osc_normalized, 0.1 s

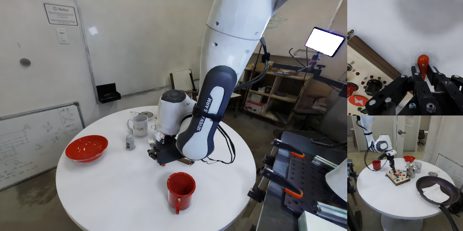R 566 156 17, 23 -12 -97, 45 89 -1, 18. Camera 235 524 498, 54 -70 -47, -78 -62 5

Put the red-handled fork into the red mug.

[-0.006, 0.029, 0.068, 0.000, 0.000, 0.000, 1.00]
